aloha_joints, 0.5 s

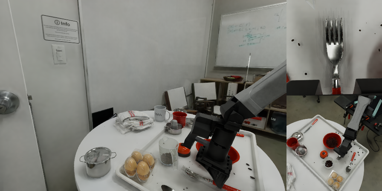R joints 21 136 88 -32 1 14, 387 154 27, 17 4 -99, 11 -99 -2, 11. Camera 347 613 424, 61 -75 -25, -77 -64 1
[0.362, 2.375, 1.530, -0.559, 0.024, 0.248, 0.16]

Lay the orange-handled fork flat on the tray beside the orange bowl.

[0.358, 2.372, 1.516, -0.550, 0.051, 0.249, 0.00]
